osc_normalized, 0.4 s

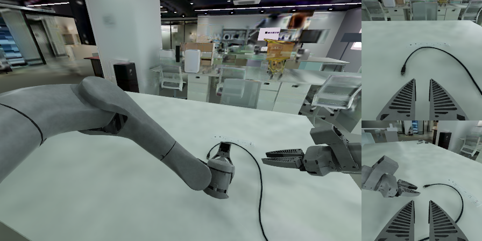R 447 -308 212, 58 58 -57, 71 -71 1, 35. L 541 -174 85, 73 -30 -62, -38 -93 0, 35. Base. Camera 42 25 606, 87 0 -50, 0 -100 1

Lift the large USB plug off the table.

[0.000, 0.000, 0.000, 0.000, 0.000, 0.000, 0.40, 0.000, 0.000, 0.000, 0.000, 0.000, 0.000, 0.40, 0.039, 0.012, 0.063]
